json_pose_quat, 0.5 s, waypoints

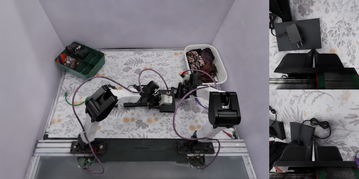R 324 -233 17, 44 43 -79, 15 -90 -40, 0. L 244 -115 19, -5 -69 -72, -99 11 -4, 0. Camera -188 19 950, 52 2 -85, 0 -100 -2
{"right": {"position": [0.324, -0.233, 0.017], "rotation": [0.219, -0.945, -0.024, -0.241], "gripper": 0.000}, "left": {"position": [0.244, -0.115, 0.019], "rotation": [0.266, 0.612, -0.696, 0.265], "gripper": 0.000}}

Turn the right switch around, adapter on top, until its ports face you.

{"right": {"position": [0.325, -0.226, 0.016], "rotation": [0.226, -0.944, -0.035, -0.237]}, "left": {"position": [0.243, -0.120, 0.020], "rotation": [0.268, 0.613, -0.692, 0.269]}}
